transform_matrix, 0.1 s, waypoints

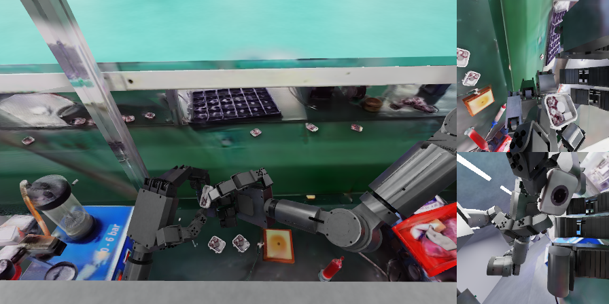R 314 54 294, -29 89 36, -16 -42 89, 29, tips -59 -67 136, -69 -116 136, -33 -102 109, -6 -90 64. L 318 69 292, 29 -77 -57, 95 14 30, 37, tips -56 87 124, -69 146 128, -34 142 124, -11 105 32. Base. Camera 59 2 755, 66 1 -75, 0 -100 0
right matrix: -0.944 -0.159 -0.287 0.314 -0.199 -0.419 0.886 0.054 -0.262 0.894 0.364 0.294; gripper: 0.029; thumb: -0.059 -0.067 0.136; index: -0.069 -0.116 0.136; middle: -0.033 -0.102 0.109; ring: -0.006 -0.090 0.064
left matrix: 0.150 0.945 0.289 0.318 0.626 0.136 -0.768 0.069 -0.765 0.296 -0.571 0.292; gripper: 0.037; thumb: -0.056 0.087 0.124; index: -0.069 0.146 0.128; middle: -0.034 0.142 0.124; ring: -0.011 0.105 0.032
base: 0.000 0.000 0.000

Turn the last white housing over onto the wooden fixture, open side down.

right matrix: -0.942 -0.162 -0.293 0.314 -0.204 -0.416 0.886 0.054 -0.266 0.895 0.358 0.294; gripper: 0.027; thumb: -0.059 -0.066 0.136; middle: -0.034 -0.106 0.113
left matrix: 0.157 0.945 0.288 0.318 0.621 0.133 -0.773 0.069 -0.768 0.300 -0.565 0.293; gripper: 0.073; thumb: -0.057 0.078 0.132; middle: -0.043 0.163 0.129
